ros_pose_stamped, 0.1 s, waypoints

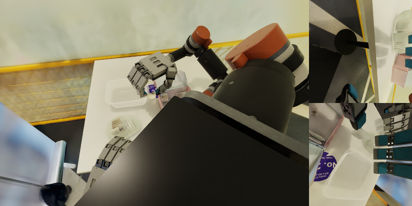R 407 -397 163, 11 13 -99, -71 -69 -17, 31, tips -99 -63 138, -99 -111 135, -69 -121 128, -44 -137 125. L 285 -91 4, -6 -48 -87, 78 -57 26, 145, tips -106 36 147, -156 203 128, -127 221 127, -100 244 121. Base. Head -52 53. Camera 104 -51 690, 38 -47 -80, -79 -62 -1
right_pose: {position: {x: 0.4073, y: -0.3969, z: 0.1628}, orientation: {x: -0.919, y: 0.386, z: -0.024, w: 0.081}}
right_gripper: {position: 0.0308}
right_thumb: {thumb_x: -0.0987, thumb_y: -0.0627, thumb_z: 0.1380}
right_index: {index_x: -0.0992, index_y: -0.1113, index_z: 0.1354}
right_middle: {middle_x: -0.0692, middle_y: -0.1209, middle_z: 0.1283}
right_ring: {ring_x: -0.0436, ring_y: -0.1369, ring_z: 0.1248}
left_pose: {position: {x: 0.2851, y: -0.0906, z: 0.0038}, orientation: {x: 0.876, y: 0.412, z: -0.134, w: 0.211}}
left_gripper: {position: 0.1450}
left_thumb: {thumb_x: -0.1064, thumb_y: 0.0361, thumb_z: 0.1469}
left_index: {index_x: -0.1556, index_y: 0.2026, index_z: 0.1284}
left_middle: {middle_x: -0.1266, middle_y: 0.2211, middle_z: 0.1267}
left_ring: {ring_x: -0.0999, ring_y: 0.2438, ring_z: 0.1208}
base: {forward: 0.0000, left: 0.0000, turn_left: 0.000}
head: {pan: -0.906, tilt: 0.930}

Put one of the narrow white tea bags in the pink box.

right_pose: {position: {x: 0.3888, y: -0.4436, z: 0.1656}, orientation: {x: -0.919, y: 0.386, z: -0.024, w: 0.081}}
right_gripper: {position: 0.0302}
right_index: {index_x: -0.0992, index_y: -0.1112, index_z: 0.1354}
right_middle: {middle_x: -0.0686, middle_y: -0.1199, middle_z: 0.1276}
right_ring: {ring_x: -0.0435, ring_y: -0.1367, ring_z: 0.1246}
left_pose: {position: {x: 0.2851, y: -0.0907, z: 0.0039}, orientation: {x: 0.877, y: 0.412, z: -0.132, w: 0.210}}
left_gripper: {position: 0.1445}
left_index: {index_x: -0.1561, index_y: 0.2033, index_z: 0.1280}
left_middle: {middle_x: -0.1269, middle_y: 0.2217, middle_z: 0.1263}
left_ring: {ring_x: -0.1000, ring_y: 0.2439, ring_z: 0.1207}
base: {forward: -0.0001, left: -0.0001, turn_left: 0.000}
head: {pan: -0.903, tilt: 0.927}
